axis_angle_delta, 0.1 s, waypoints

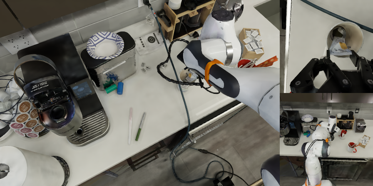R 653 -98 128, 0 0 -100, 96 27 0, 52. Camera 334 342 902, 39 -19 -90, -43 -90 0

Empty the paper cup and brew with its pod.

position: 0.0 -0.1 5.9; rotation: 0.26 0.94 0.21 0.2; gripper: 1.2
